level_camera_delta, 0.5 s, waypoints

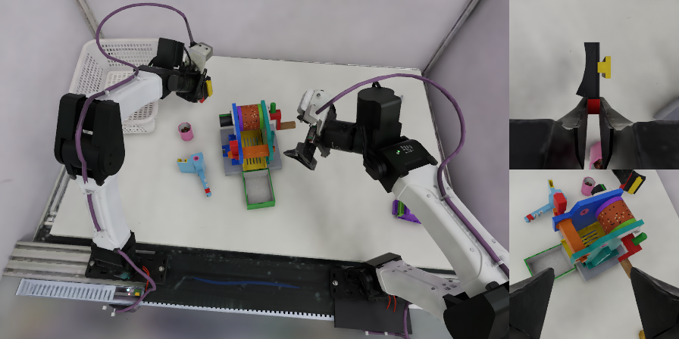R 98 577 388, -82 37 44, 36 -25 90, 85. L -158 740 645, 36 70 61, 86 1 -52, 10. Camera 829, 1 89 46, 100 -1 0

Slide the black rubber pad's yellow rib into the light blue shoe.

R500500500500500500501 L471461435495540505490
